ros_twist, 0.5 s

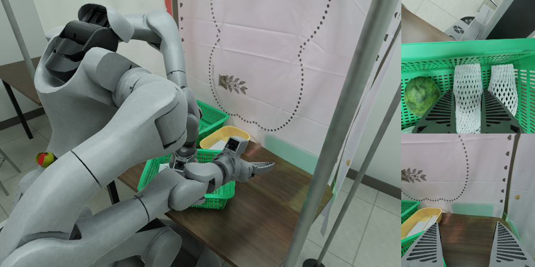R 337 -256 221, 93 0 -37, 0 -100 -1, 119. L 191 -32 31, -7 12 -99, -48 86 14, 61. Camera -302 -542 782, 64 52 -56, 63 -77 0

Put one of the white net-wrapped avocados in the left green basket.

right_twist: {linear: {x: 0.000, y: 0.000, z: 0.000}, angular: {x: 0.00, y: 0.00, z: 0.00}}
right_gripper: {position: 0.119}
left_twist: {linear: {x: -0.001, y: -0.001, z: 0.062}, angular: {x: 0.01, y: 0.00, z: 0.00}}
left_gripper: {position: 0.057}
